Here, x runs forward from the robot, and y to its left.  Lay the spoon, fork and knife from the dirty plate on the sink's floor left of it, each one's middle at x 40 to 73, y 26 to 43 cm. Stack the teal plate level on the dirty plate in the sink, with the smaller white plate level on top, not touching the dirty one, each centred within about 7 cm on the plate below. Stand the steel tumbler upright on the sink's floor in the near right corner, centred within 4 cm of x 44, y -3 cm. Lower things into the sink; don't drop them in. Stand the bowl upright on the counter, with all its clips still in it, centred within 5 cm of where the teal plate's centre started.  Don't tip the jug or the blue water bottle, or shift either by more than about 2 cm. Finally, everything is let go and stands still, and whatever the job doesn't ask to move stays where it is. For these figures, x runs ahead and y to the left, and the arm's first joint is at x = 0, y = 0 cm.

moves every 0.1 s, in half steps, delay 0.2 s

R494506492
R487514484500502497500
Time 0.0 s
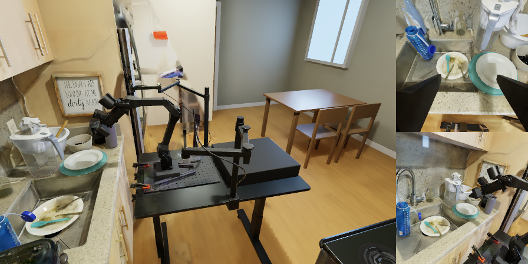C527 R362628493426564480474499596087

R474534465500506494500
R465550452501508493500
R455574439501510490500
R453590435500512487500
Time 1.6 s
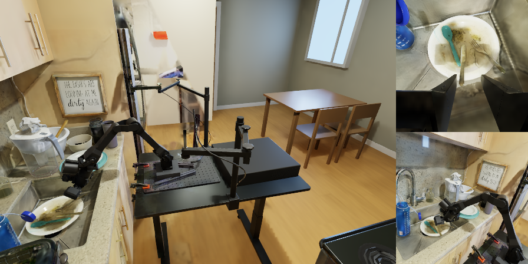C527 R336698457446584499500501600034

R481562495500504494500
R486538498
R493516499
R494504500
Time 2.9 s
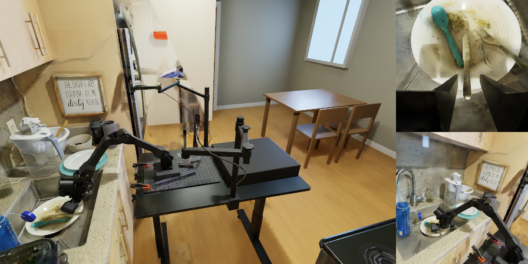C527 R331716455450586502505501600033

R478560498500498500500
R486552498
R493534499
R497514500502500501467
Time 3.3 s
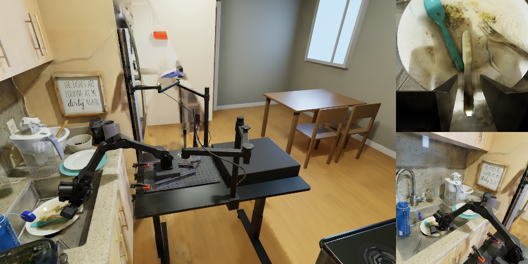C527 R328726455450587502504501600033

R498504499502500501467
R498500499500500500482
R500502500500500500490
R499500502500500500490
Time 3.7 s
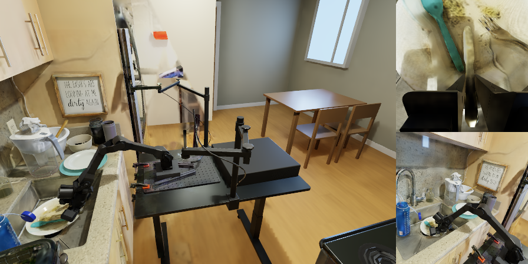C527 R327729455450586502504500600011

R502502501500500500490
hold
hold
hold
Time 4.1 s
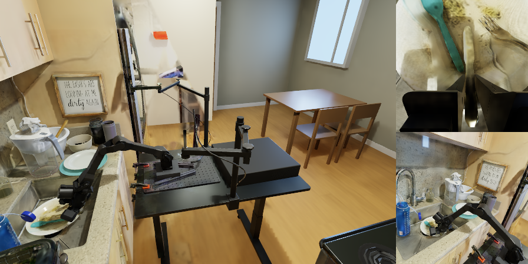C527 R327729455449586502504500600011

hold
R500488500
R501476498
R505452494
R507432488
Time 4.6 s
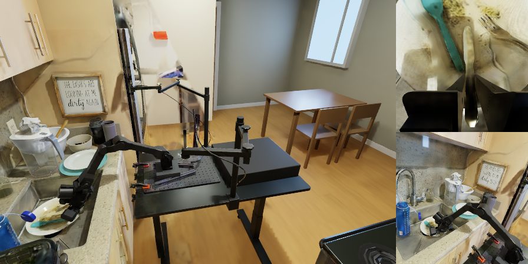C527 R327728455450586502504500600011

R509442486
R506462487
R504482493
R501492498
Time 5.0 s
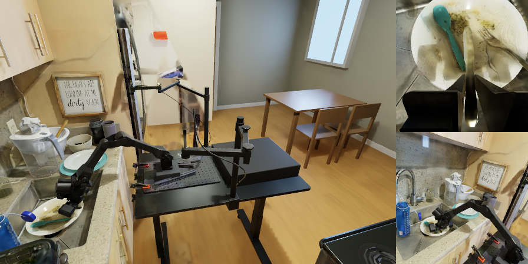C527 R329718453450586502503500600011

R498496499
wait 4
R502498488500496500490
R508496475500492500490
R515494448500482500490
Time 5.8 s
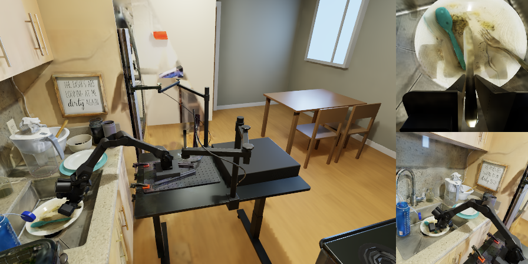C527 R329716452450586502503500600011

R523494423500474497490
R532496396501460498490
R538496383501452498490
R540506374501444498490
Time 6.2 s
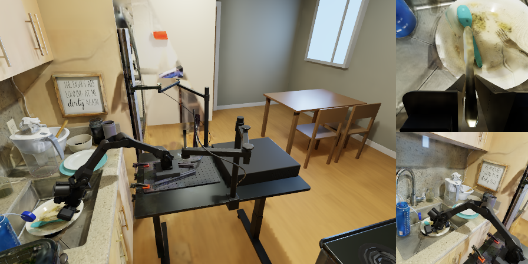C527 R332715440450587495490500599011

R539512376501444498490
R537530385501442498490
R533540392503444500490
R523548423501458498490
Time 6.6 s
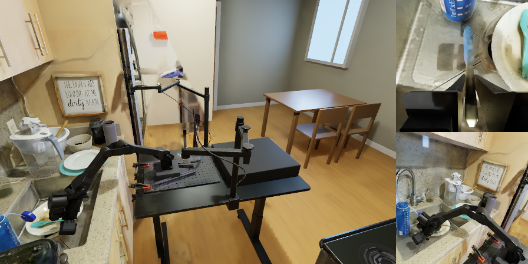C527 R340717416457587477453501588011

R513554453501470498490
R504546483501486498490
R501530493
R497514500500500500517
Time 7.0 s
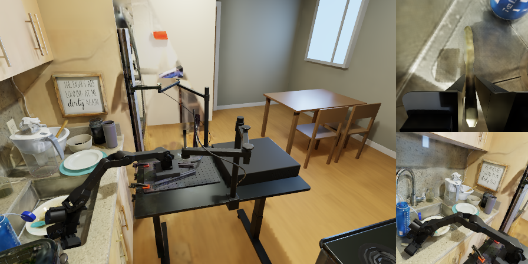C527 R345727403466588467431501573011

R498506499500502500517
R500500500500500500515
hold
hold
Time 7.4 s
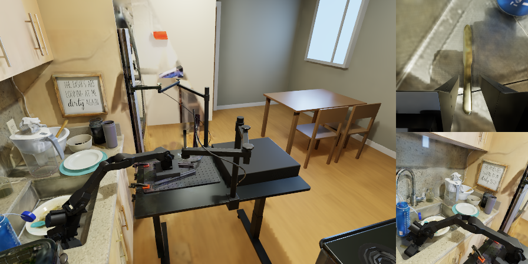C527 R344730402466588467431501572029

hold
hold
hold
R499490504499502502500
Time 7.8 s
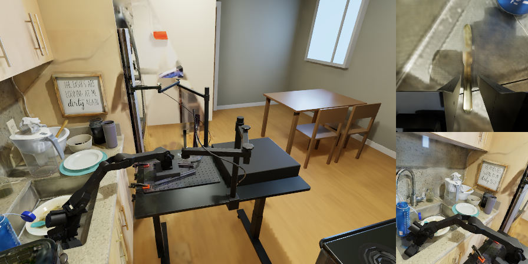C527 R345730402466588467431501572026

R495476509
R478456526496510505500
R459442546495514509500
R434448570494520510500
R418458583494522510500
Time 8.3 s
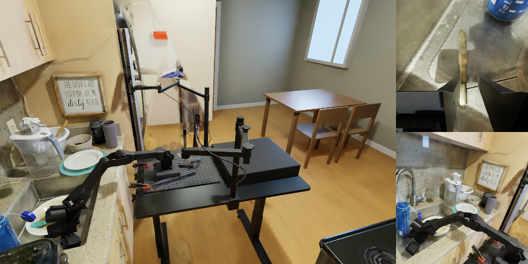C527 R342724405463587467433500574026

R407470592494522510506
R405480595494522510506
R408494595494522510506
R408502595492522509500
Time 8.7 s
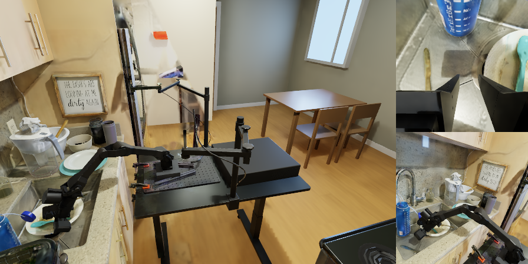C527 R325716422452582469446499584031

R421512582494520508500
R436522574496518507500
R462522549496512505500
R478520529497508503500
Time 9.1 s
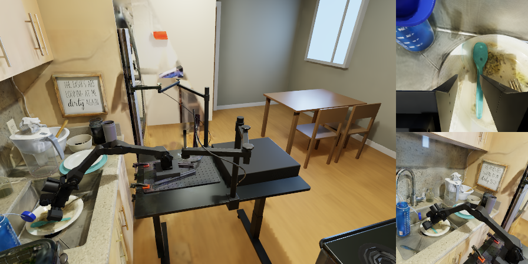C527 R308717440443578474459500591033

R493514512
R497502503
hold
hold
